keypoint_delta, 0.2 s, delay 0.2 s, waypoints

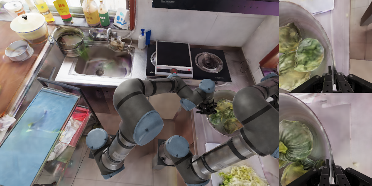R 787 920 396, -34 94 3, 94 34 -8, 8. L 470 923 421, 35 94 -2, -93 35 9, 6. Camera 1055, 2 86 51, 100 -2 0

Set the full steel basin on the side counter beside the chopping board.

R502532498508502499493497500 L502531499505499498493503499
